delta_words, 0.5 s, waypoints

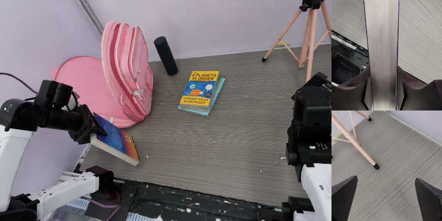R 274 511 345, 73 23 65, 57 33 -76, 86. L -397 471 352, 6 91 41, 89 -23 39, 25. Camera 702, -26 74 62, 94 33 0

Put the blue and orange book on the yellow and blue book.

R right 0 L right 73 down 6 near 14 ccw 9 tipright 12 close 25
